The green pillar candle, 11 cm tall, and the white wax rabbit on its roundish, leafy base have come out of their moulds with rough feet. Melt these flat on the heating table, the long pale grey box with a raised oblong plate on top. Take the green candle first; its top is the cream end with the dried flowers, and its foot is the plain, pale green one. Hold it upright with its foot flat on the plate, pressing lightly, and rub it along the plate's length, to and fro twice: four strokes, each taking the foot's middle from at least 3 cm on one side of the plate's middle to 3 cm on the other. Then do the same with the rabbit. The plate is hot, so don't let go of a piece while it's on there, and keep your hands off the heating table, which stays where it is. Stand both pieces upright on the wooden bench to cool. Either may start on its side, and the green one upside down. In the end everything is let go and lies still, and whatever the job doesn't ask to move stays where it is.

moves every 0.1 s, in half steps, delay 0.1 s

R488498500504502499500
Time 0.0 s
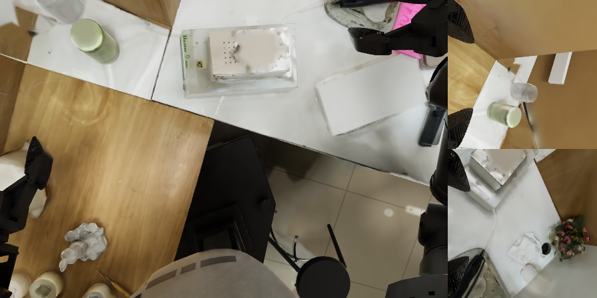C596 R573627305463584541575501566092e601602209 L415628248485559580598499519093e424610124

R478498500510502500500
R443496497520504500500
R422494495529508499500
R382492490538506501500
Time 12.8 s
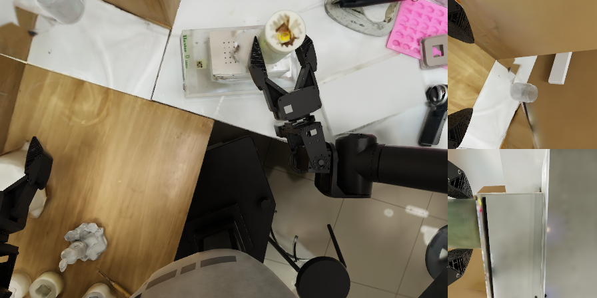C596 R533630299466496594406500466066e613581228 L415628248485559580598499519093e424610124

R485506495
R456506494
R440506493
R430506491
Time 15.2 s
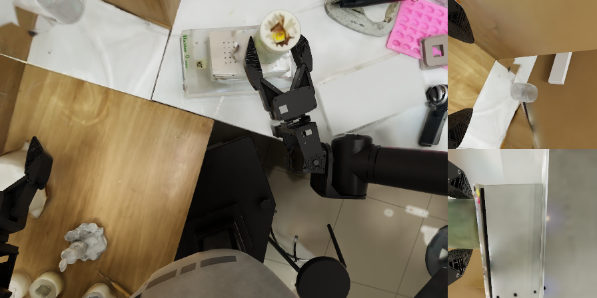C596 R526630298466496594406501466066e611584227 L415628248485559580598499519093e424610124

R430506491
R430506491e473540493
R434506492e471540492
R451506491
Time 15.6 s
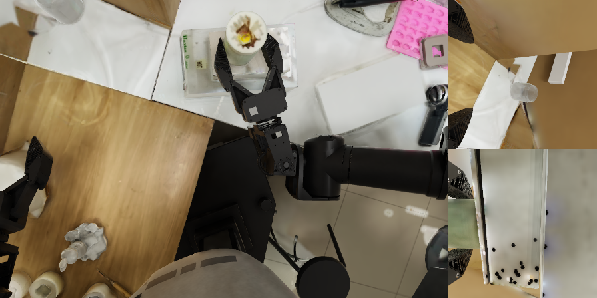C596 R513631297466496594406501466066e606590227 L415628248485559580598499519093e424610124

R465504491
R483492495
R494480497
R500466500
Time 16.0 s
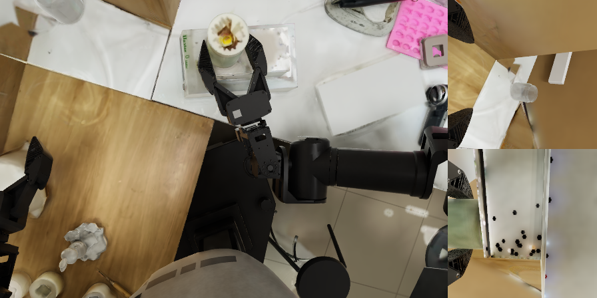C596 R508629296466496594406501466066e604593227 L415628248485559580598499519093e424610124

R500460500
R498472500
R500490500
hold
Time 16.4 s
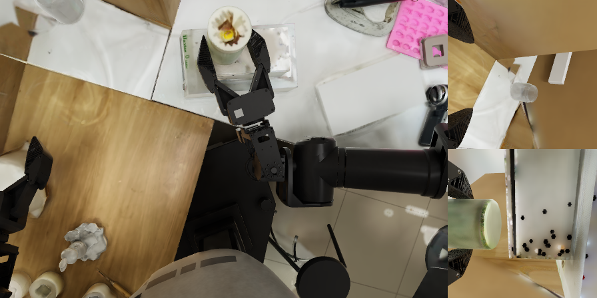C596 R508624296466496594406500466066e606590228 L415628248485559580598499519093e424610124

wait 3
R496490491498496500490
R492482480496492499490
R478488447494478501490
R469500419492466500490
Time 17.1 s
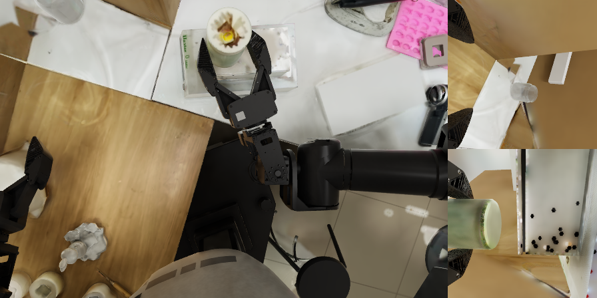C596 R507621293462498592408500462066e608587228 L415628248485559580598499519093e424610124

R461522387488454500490
R454536369488448500490
R451546360490446500490
R451548362489448502490
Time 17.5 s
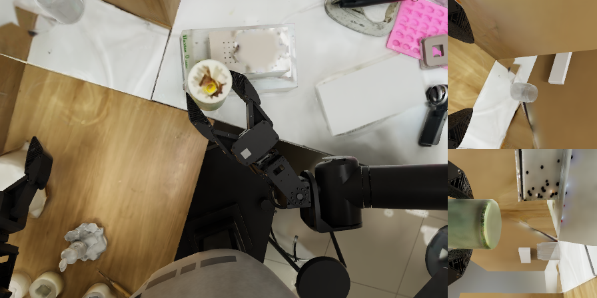C596 R496625267429503571429495429066e613582226 L415628248485559580598499519093e424610124

R453552365491448502490
R451548364493448503490
R450550366495450503490
R447546364497450506490e477544479
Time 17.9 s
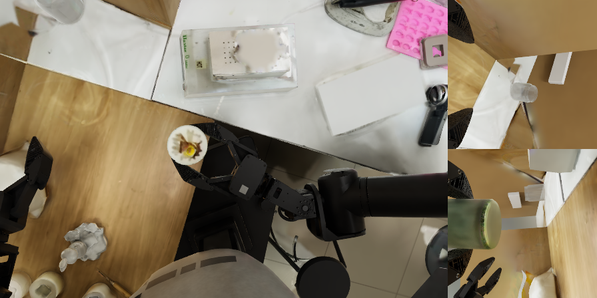C596 R486634242410504543457491410066e612585224 L415628248485559580598499519093e424610124

R446546366499450506490e469552480
R448546368499452506490
R445546369503454507490
R444544369505454507490
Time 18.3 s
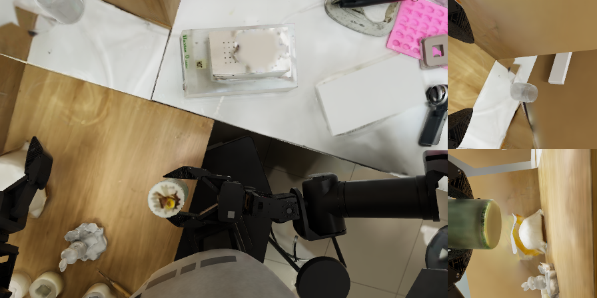C596 R474644211400499504496490401066e603596221 L415628248485559580598499519093e424610124

R443546371505454505490
R445546373505454505490
R452544391507460503490
R458540409507468503490
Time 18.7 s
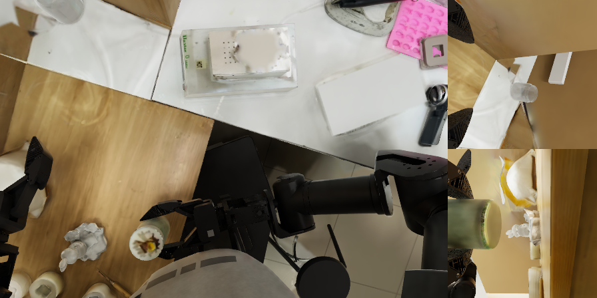C596 R464652188403496475525495403066e592606220 L415628248485559580598499519093e424610124

R470538433506478501490
R476534445504482501490
R486532465502488500490
R492530478502494502490
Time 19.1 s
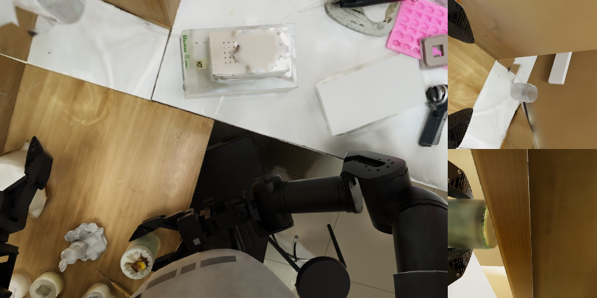C596 R458660175409497460540499409066e580613219 L415628248485559580598499519093e424610124

R498530489
R500528490e469510500
R499522494e472506507
R499518494
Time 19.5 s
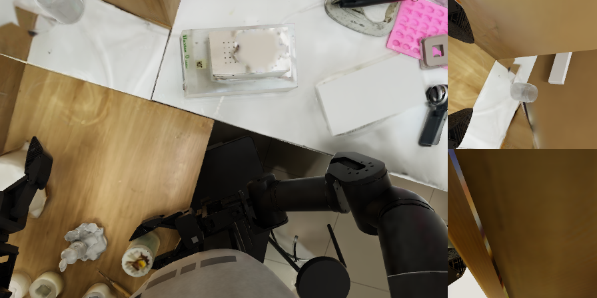C596 R457665174409496459541500409066e575615218 L415628248485559580598499519093e424610124

R501510494
R501502494
R501500494
R501500494
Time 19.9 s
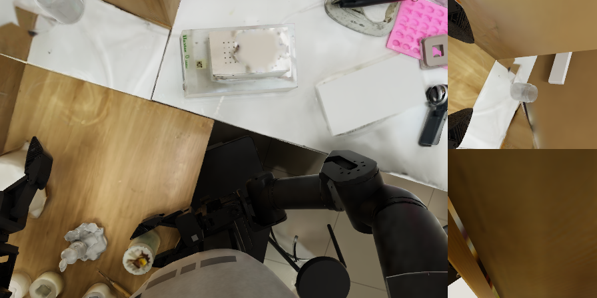C596 R457667174409497459541500409066e573615218 L415628248485559580598499519093e424610124

R501500494
R501500494
R501500494
hold
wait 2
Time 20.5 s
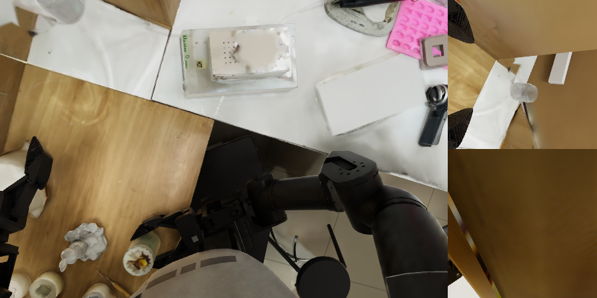C596 R457667173409496459541500409066e573615218 L415628248485559580598499519093e424610124

hold
R500500500500500500518
R500500500500500500518
R500500500500500500515
R500502502500500498507
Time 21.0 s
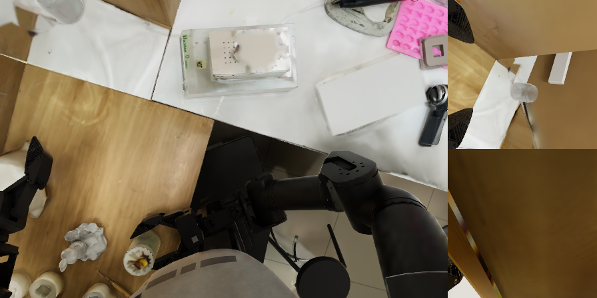C596 R457666173409496459541500409081e573615218 L415628248485559580598499519093e424610124

hold
hold
hold
hold
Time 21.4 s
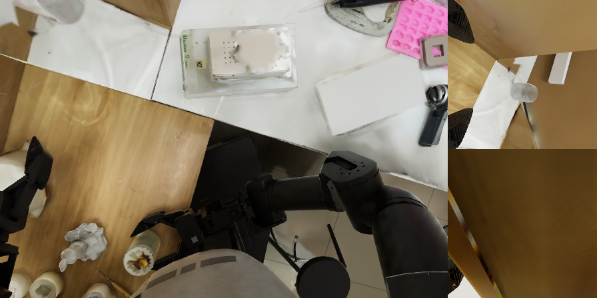C596 R457666173409496459541500409082e574615218 L415628248485559580598499519093e424610124

R515502507
R528502513
R562504528500500500509
R588502541498500500509
R585498555487502483508
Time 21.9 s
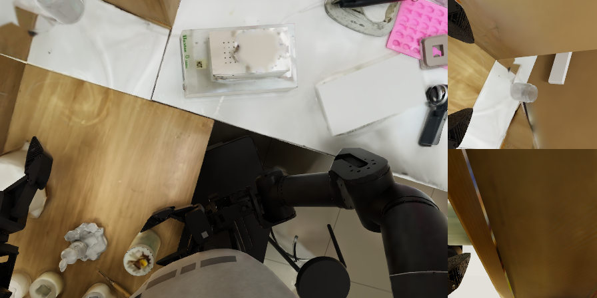C596 R469666179409495459541499409088e581611221 L415628248485559580598499519093e424610124

R568484562475504471500
R528464554458508462500
R497466546448510451500
R474460532444510453500
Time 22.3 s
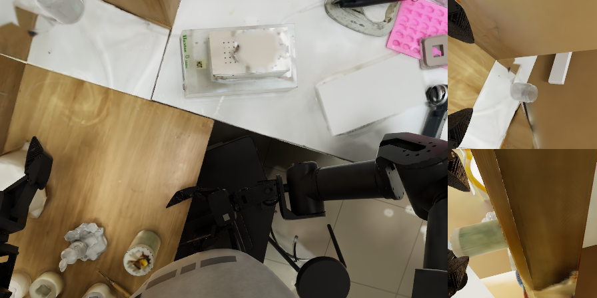C596 R477665190408511463532468411092e593601229 L415628248485559580598499519093e424610124

R466464530446512451500
R459468523446514451500
R453470522448514451500
R448474519448514451500
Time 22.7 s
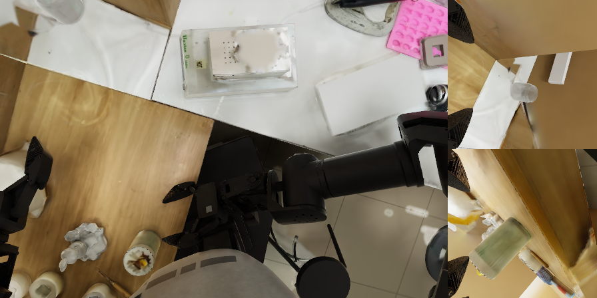C596 R470662195414534463497424436092e595592239 L415628248485559580598499519093e424610124

R444476518450514454500
R443480511450514454500
R443486510448516453500
R442490507448516451500
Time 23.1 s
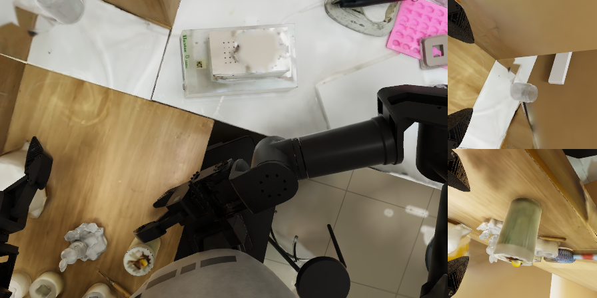C596 R460659196425548455460412472092e585593246 L415628248485559580598499519093e424610124

R442494503448516451500
R439494499446518451500
R440500495446518451500
R437500490446518451500
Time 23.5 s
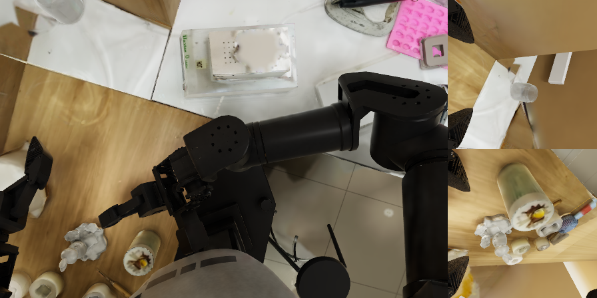C596 R449658195438554443429431512092e569598249 L415628248485559580598499519093e424610124

R437500488444518451500
R437502480442518452500
R435506475442518452500e423538457
R442508471449516458500e431536454
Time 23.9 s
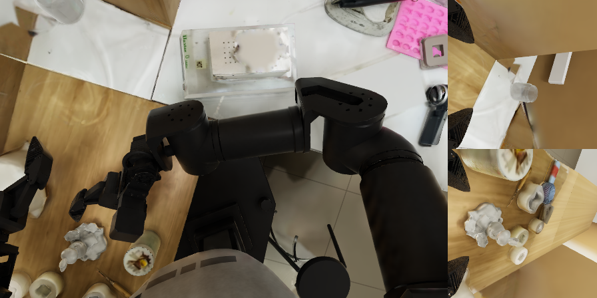C596 R437659191449548428414473543092e554604245 L415628248485559580598499519093e424610124

R447504469455516467500
R464506477472510478500
R477506483484506487500
R487502491493504495500
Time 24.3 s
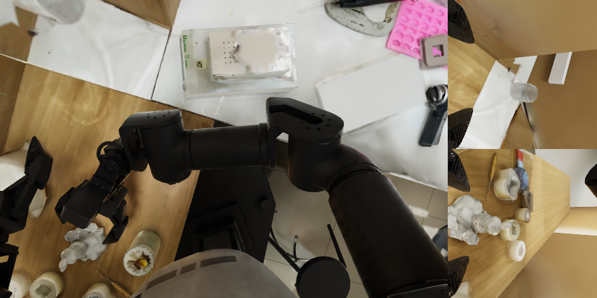C596 R429660186451540423415499553092e544608239 L415628248485559580598499519093e424610124

R494498497
hold
hold
R494504491
R490510480
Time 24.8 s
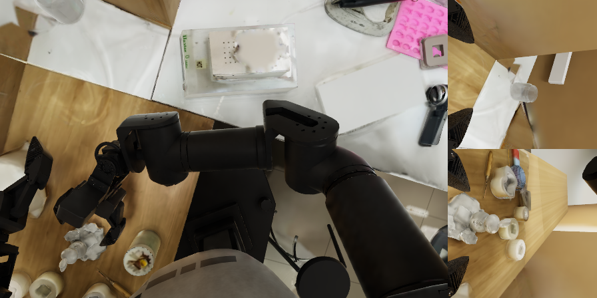C596 R428660186450539423416500554092e542608237 L415628248485559580598499519093e424610124

R481518462
R475524450
R472524444
R474526446
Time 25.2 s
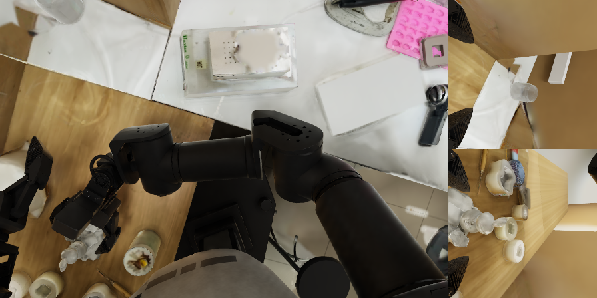C596 R424664179450539423416500554092e538610234 L415628248485559580598499519093e424610124

R480520457
R486516469
R492510486
R499504494
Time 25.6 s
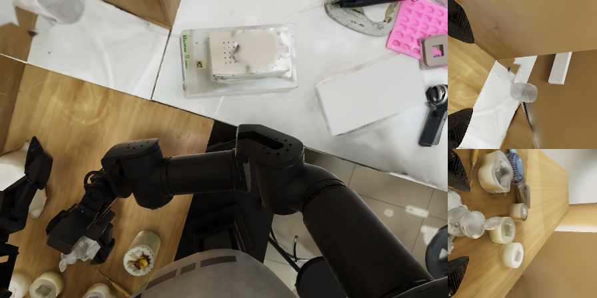C596 R419667171450539422416500554092e533611229 L415628248485559580598499519093e424610124

R500502498500500500460
R500500498500498500460
R500500498500498500460
R500500500500500500460
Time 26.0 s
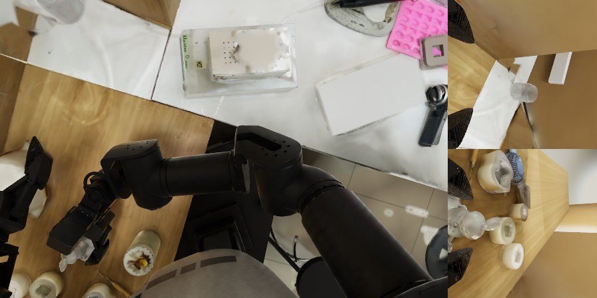C596 R420667171451539422416500554063e532611228 L415628248485559580598499519093e424610124

R500500500500500500464
R500500500500500500474
R500500500500500500480
R500500500500500500480
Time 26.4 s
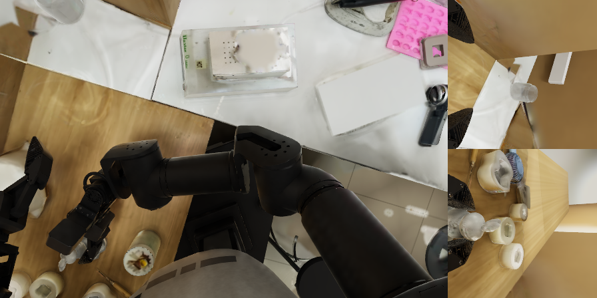C596 R419667171451539422416500554040e533611229 L415628248485559580598499519093e424610124

R500500500500500500480
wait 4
R503488507498502502490
R506476513498504502490
R514456541495516505490
R523440563492524511490
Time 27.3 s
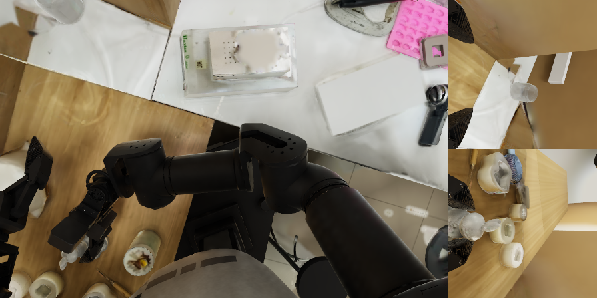C596 R421665173448538423417500556040e537611230 L415628248485559580598499519093e424610124

R541440593490534510490
R553438608488542512490
R561442618488546510490
R563446616487546506490
